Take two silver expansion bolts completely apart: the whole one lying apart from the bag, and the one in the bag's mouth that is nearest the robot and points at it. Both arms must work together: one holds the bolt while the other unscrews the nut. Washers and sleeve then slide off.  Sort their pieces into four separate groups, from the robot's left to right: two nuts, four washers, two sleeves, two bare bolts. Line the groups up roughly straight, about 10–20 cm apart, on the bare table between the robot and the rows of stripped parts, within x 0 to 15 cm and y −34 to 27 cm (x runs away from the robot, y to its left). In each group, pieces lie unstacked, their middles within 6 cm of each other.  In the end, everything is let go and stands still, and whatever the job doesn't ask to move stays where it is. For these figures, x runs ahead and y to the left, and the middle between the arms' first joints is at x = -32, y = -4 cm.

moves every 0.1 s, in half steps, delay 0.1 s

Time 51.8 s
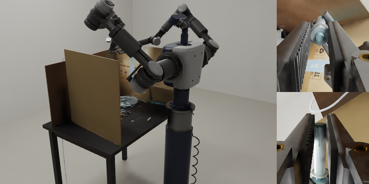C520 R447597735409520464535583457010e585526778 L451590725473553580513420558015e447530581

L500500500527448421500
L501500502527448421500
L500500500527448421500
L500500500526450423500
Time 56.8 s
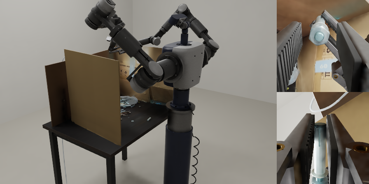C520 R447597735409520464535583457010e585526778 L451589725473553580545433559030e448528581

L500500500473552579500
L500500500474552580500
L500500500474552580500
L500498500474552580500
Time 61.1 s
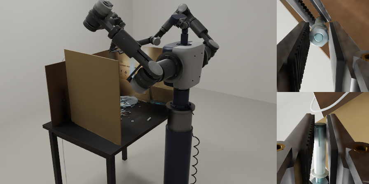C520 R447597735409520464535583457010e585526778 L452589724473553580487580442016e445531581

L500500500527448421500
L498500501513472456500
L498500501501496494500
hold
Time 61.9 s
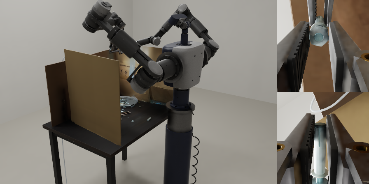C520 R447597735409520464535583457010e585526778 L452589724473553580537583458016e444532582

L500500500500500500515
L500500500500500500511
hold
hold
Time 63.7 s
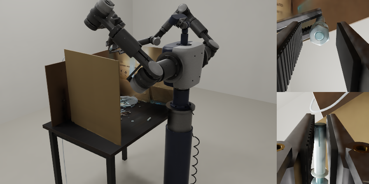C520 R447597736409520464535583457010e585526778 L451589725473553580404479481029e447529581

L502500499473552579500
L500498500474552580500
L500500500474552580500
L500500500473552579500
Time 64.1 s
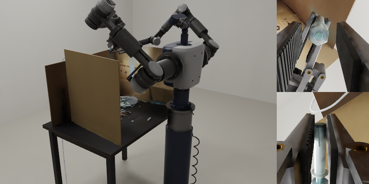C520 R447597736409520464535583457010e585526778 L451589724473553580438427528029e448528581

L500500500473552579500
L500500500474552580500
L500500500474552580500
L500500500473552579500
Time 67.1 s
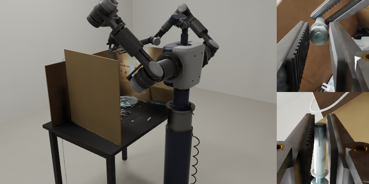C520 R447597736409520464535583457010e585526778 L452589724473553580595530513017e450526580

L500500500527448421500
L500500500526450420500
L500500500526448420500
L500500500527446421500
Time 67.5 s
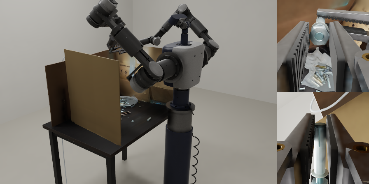C520 R447597735409520464535583457010e585526778 L452589724473554580579465550017e450527580

L500500500527448421500
L502500499527450421500
L500498500527448421500
L500500500526448420500
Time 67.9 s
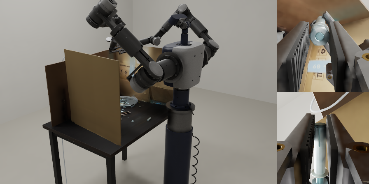C520 R447597736409520464535583457010e585526778 L451589724473553580516420558017e449527580

L501500502527448421500
L500500500527448421500
L502498499527450421500
L502500499526448420500
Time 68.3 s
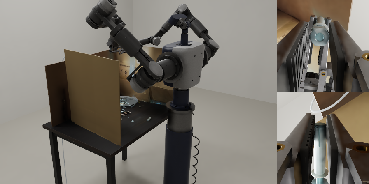C520 R447597736409520464535583457010e585526778 L451589724472553580444423532017e449527580

L500500500526448420500
L501498502527448421500
L500500500526448420500e504496499
L500500500527448421500
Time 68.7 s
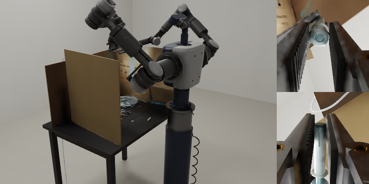C520 R447597736409520464535583457010e585526778 L451589724473554580405473486017e448528580

L500500500527448421500
L503500500527448421500
L500500500527448421500
L500498500526450423500
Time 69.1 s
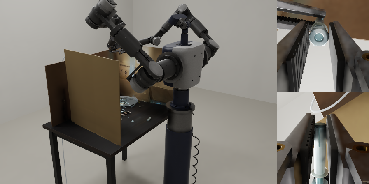C520 R447597736409520464535583457010e585526778 L452589724473553580423538449017e448528580

L500500500526448420500
L500500500526448420500
L500500500527448421500
L500498500527448421500
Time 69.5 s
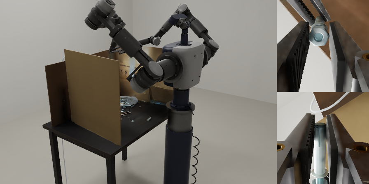C520 R447597736409520464535583457010e585526778 L452589724473553580487580442017e447529580

L500498500527448421500
L500500500514472458500
L500500500501496494500
hold
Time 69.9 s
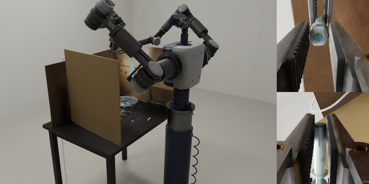C520 R447597736409520464535583457010e585526778 L452589724473553580537583458017e447529581

hold
hold
L500500500500500500514
L500500500500500500514
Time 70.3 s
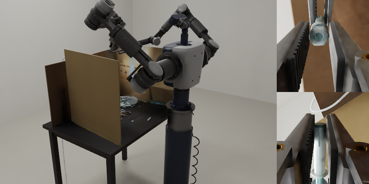C520 R447597736409520464535583457010e585526778 L452589724472553580537583458018e447529581

L500500500500500500511
hold
hold
hold
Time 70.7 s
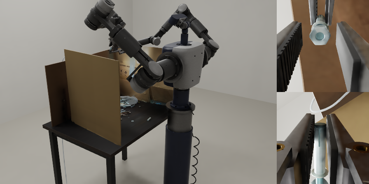C520 R447597736409520464535583457010e585526778 L452589724472553580537583458029e447529581

hold
L500500500488524535500
L500500500475548572500
L500500500473552579500
L500500500473552579500
L500500500474552580500
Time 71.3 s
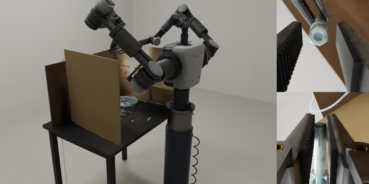C520 R447597736409520464535583457010e585526778 L452589724473554580476576440029e447529581

L500500500474552580500
L500500500473552579500
L500500500473552579500
L500500500473552579500
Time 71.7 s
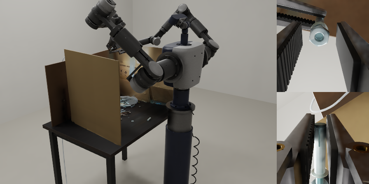C520 R447597736409520464535583457010e585526778 L452589724472553580416528453029e448528580

L500500500473552579500
L500498500474552577500
L500500500473552579500
L500500500474552580500
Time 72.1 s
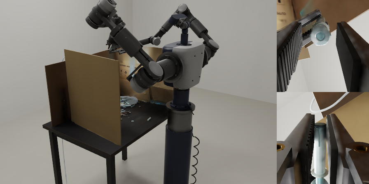C520 R447597736409520464535583457010e585526778 L452589724473553580407463493029e449527580

L500500500474552580500
L500500500473552579500
L502500499473552579500
L500498500473552579500
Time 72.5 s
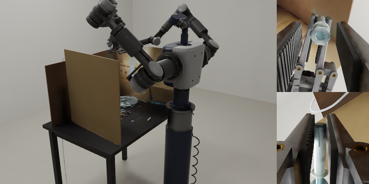C520 R447597736409520464535583457010e585526778 L452589724473553580453420538029e449527580

L500500500474554580500
L500500500474552580500
L500500500473552579500
L501498502473552579500
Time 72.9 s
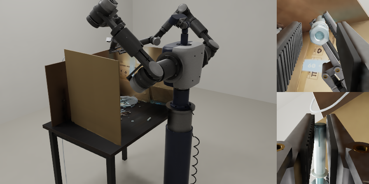C520 R447597736409520464535583457010e585526778 L452589724473553580528425559029e450526580

L500500500473552579500
L500502500473552579500
L500500500474552580500
L500500500474552580500
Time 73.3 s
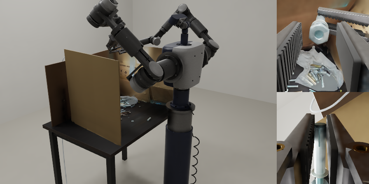C520 R447597736409520464535583457010e585526778 L452589724473554580585474546029e450526580

L500500500473552579500
L500500500473552579500
L500500500473552579500
L500500500486528542500
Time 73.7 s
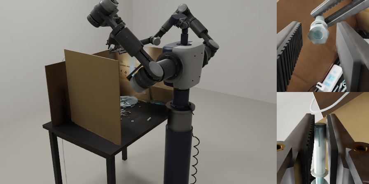C520 R447597736409520464535583457010e585526778 L452589724473554580592540505029e450526580

L500500500499504506500
hold
hold
hold
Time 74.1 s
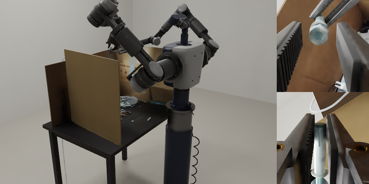C520 R447597736409520464535583457010e585526778 L452589724473553580587549497029e451526580

L500500500500500500495
L500500500500500500495
L500498500500500500492
L500500500500500500492
L500500500500500500492
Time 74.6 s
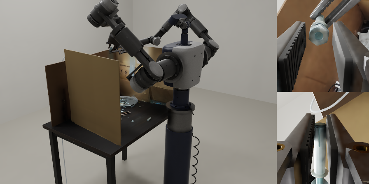C520 R447597736409520464535583457010e585526778 L452589724473553580587549497021e451526580

L500500500500500500492
L500500500500500500493
L500500500500500500495
L500500500500500500495
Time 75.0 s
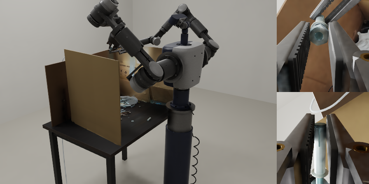C520 R447597736409520464535583457010e585526778 L452589724473553580587549497016e451526580

L502500499512476465506
L500500500525452428500
L500500500527448421500
L500500500526448420500
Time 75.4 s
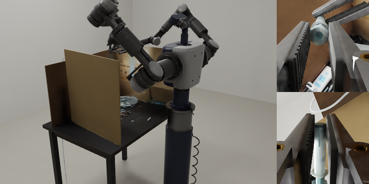C520 R447597736409520464535583457010e585526778 L452589724472553580596514524016e451526580

L500500500527450421500
L500500500527448421500
L500500500526448420500
L500500500526448420500
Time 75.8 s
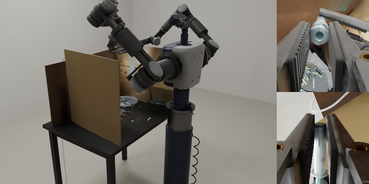C520 R447597736409520464535583457010e585526778 L452589724473553580567451556016e450526580

L499500498526448420500
L500500500527448421500
L500500500527448421500
L502500499527448421500
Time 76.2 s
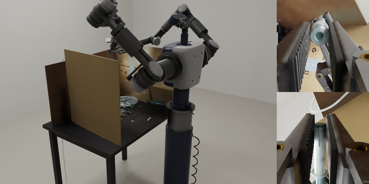C520 R447597736409520464535583457010e585526778 L452589724473553580497416555016e450526580

L502500499526448420500
L500500500526448420500
L498500501527448421500e506496501
L500500500526448423500
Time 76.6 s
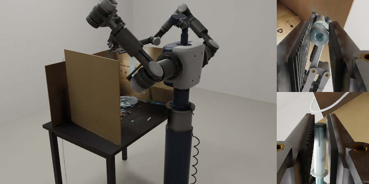C520 R447597736409520464535583457010e585526778 L452589724473553580429432521016e449527580

L499502498524448421500
L500498500527448421500
L500500500527446421500
L502500499527448421500
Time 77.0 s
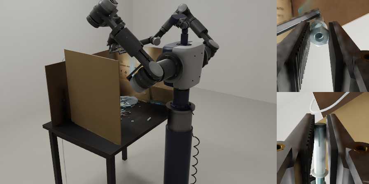C520 R447597736409520464535583457010e585526778 L451589724472553580404488475016e450526580

L502500499526448420500
L500500500526448420500
L500500500529448420500
L500500500527448421500
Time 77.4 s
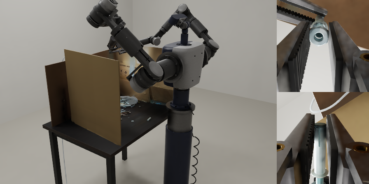C520 R447597736409520464535583457010e585526778 L452589723472553580436552443016e450526580

L500500500526448420500
L503502500527448421500
L500502500527448421500
L499500498526448420500
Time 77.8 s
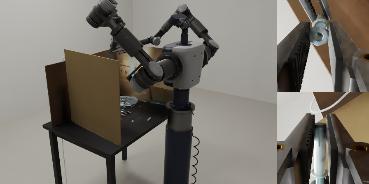C520 R447597736409520464535583457010e585526778 L452588724472553580506584446016e449527580

L500500500513472456500
L500500500501496494500
L503494490
L506488481
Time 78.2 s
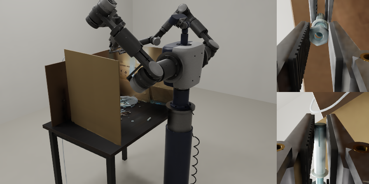C520 R447597736409520464535583457010e585526778 L452589723472554580537582457016e449527579

L506484478
L506482478
L506482478
L503490488
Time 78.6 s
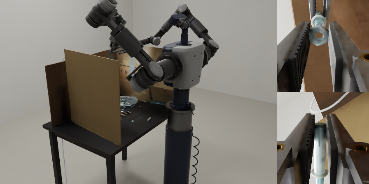C520 R447597736409520464535583457010e585526778 L453586719473554580537582457016e450526575

L505490487e513488481
L508486480e516484474
L503486480
L501492492
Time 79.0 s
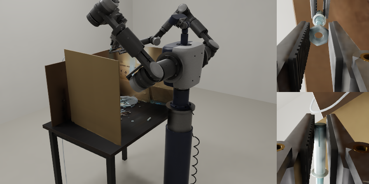C520 R447597736409520464535583457010e585526778 L455583715473554580537582457016e452524572

hold
hold
hold
L497530500494502502500e497502510
L496612498477506506500e493508542
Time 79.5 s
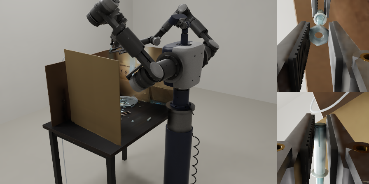C520 R447597736409520464535583457010e585526778 L455583715473554579537582457016e452524572

L494712485457512511500e489518584
L503794456437522515500e487534620
L514840413424530518500e491550645
L515708438453520509500e498534593
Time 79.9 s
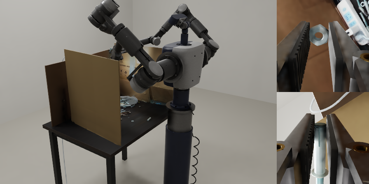C520 R447597736409520464535583457010e585526778 L454630708474576559521565427016e450528589

L523702412453526509500e502544595
L529770351432542515500e511570635
L525680391453528507500e509552592
L526650385456530507500e516558587
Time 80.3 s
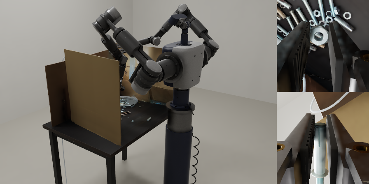C520 R447597736409520464535583457010e585526778 L458678685477593530497530405016e451539612

L525678342442546512500e529576609
L529666331443546509500e537584609
L526612371459538505500e533566580
L516560422475524503500e524540547
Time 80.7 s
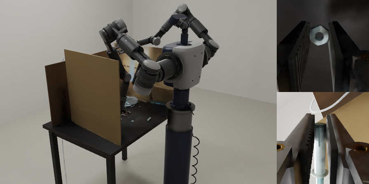C520 R447597736409520464535583457010e585526778 L462709657475597503468494406016e456552630

L508522470490508500500e510518517
L504506495
hold
hold
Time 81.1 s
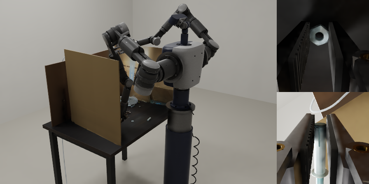C520 R447597736409520464535583457010e585526778 L464714649475597497461487409016e459556635

hold
L500500500500500500516
L500500500500500500516
L498500501500500500512
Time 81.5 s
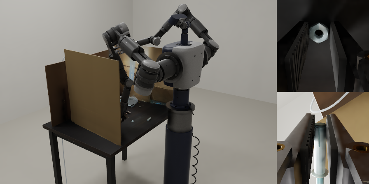C520 R447597736409520464535583457010e585526778 L463714649475597496460486409023e459556635

hold
hold
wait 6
L498492511503502500500e499494496
L494466546509506499500e491476477
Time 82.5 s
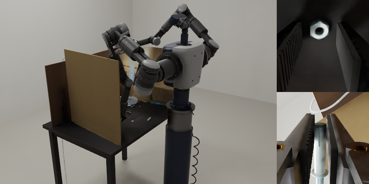C520 R447597736409520464535583457010e585526778 L463714650475597497460487409029e458555634

L485428592519512499500e478452449
L474382635532516499500e473432421
L466334662541520502500e473416397
L458284678547526508500e479412378
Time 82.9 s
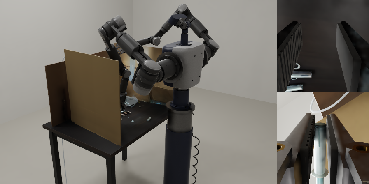C520 R447597736409520464535583457010e585526778 L461696671477596516450502414029e454546622

L461234678554530513500e486412360
L467196659557530521500e497420355
L479312584534514513500e500456411
L488306563532514514500e504464413
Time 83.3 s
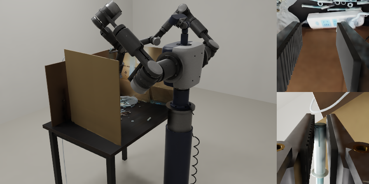C520 R447597736409520464535583457010e585526778 L454645705475581552431523431029e452529596

L496236567541526527500e510460387
L497216551545522529500e516462382
L504274522535516522500e514476406
L505364506522508514500e509488444
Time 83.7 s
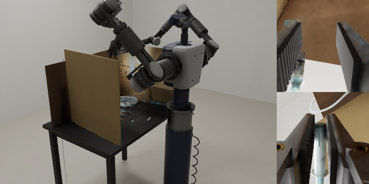C520 R447597736409520464535583457010e585526778 L454596716473560576417525450029e454523578

L500446500509502506500e504496478
L502490499
hold
hold
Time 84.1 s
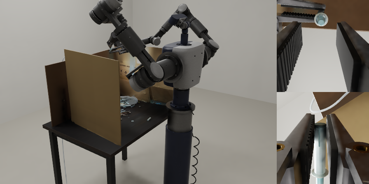C520 R447597736409520464535583457010e585526778 L454584717473553580415525454029e455521573

hold
L491514521e494506522
L477542564e486518567
L478554572e486522577
L491536536e493512542
L500514507
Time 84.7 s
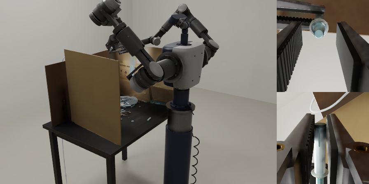C520 R447597736409520464535583457010e585526778 L450590727472553580414524454029e453524582

L500502500
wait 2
L500500500500500500495
L500500500500500500495
L502500499500500500495
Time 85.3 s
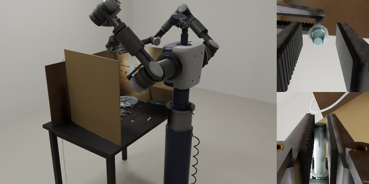C520 R447597736409520464535583457010e585526778 L450591727472553580414524454027e453524583

L500500500500500500495
L500500500500500500495
L500500500500500500495
L500500500500500500495
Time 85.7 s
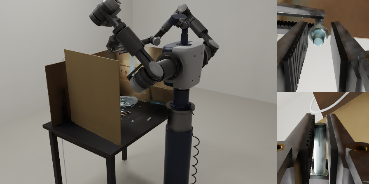C520 R447597736409520464535583457010e585526778 L450591727472553580415525454019e453524583

L500500500500500500495
L500500500500500500495
L500500500500500500495
L500500500500500500495
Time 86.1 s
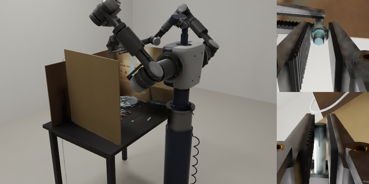C520 R447597736409520464535583457010e585526778 L450591727473553580415525454016e453524583

L500500500500500500508
L504494492
L506488481
L503490488
